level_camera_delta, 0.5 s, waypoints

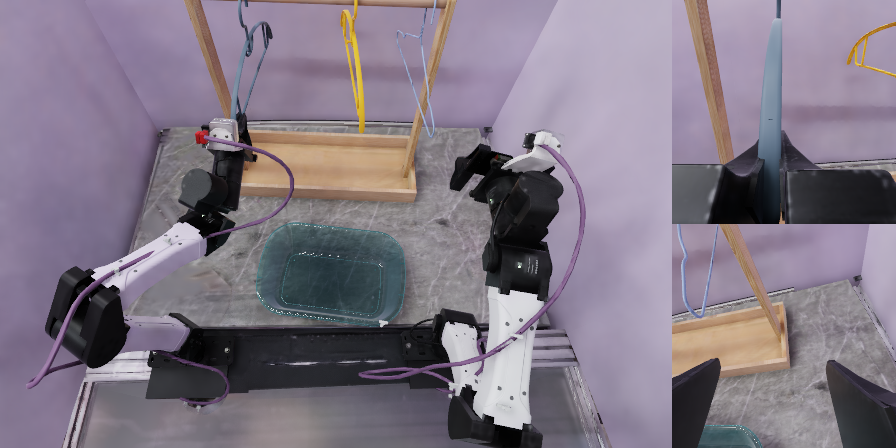R 286 547 456, 8 11 99, 97 22 -10, 87. L -195 541 576, 10 -42 90, 99 3 -10, 6. Camera 940, 0 86 51, 100 -1 0

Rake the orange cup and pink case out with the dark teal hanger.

R500500500 L491468506512499492494
